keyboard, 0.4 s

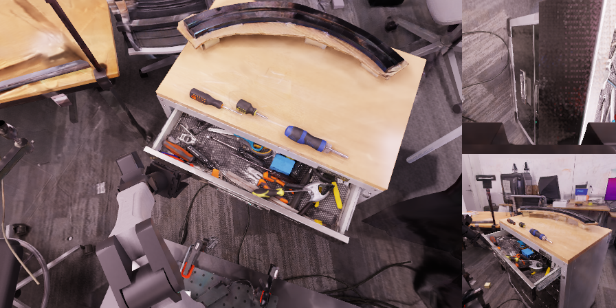R -152 864 238, 29 83 47, 34 -55 76, 27. Camera 770, -2 94 35, 100 2 0

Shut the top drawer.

> d22 w46 i1 l1
